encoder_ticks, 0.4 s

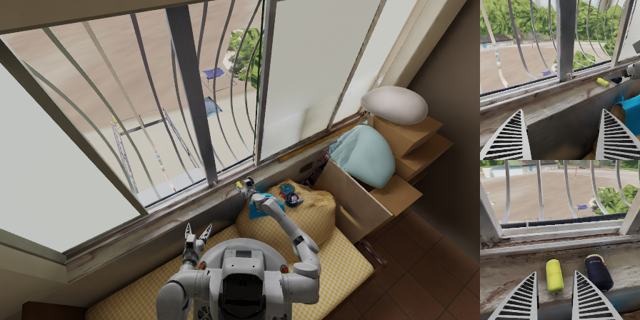R joints -20 -25 -41 -101 56 -51 -28, 674 22 446, 72 35 -60, 44 -90 0, 55. L joints 128 -4 -7 -163 -6 18 -5, 336 258 536, 92 1 -38, 1 -100 1, 119. Camera -104 -6 1675, 64 3 -77, 4 -100 -1
1823,1767,1582,897,2686,1465,1728,55,3504,2008,1963,191,1984,2250,1993,119

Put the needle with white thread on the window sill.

1876,1666,1587,891,2689,1414,1838,72,3504,2008,1963,191,1984,2250,1993,119
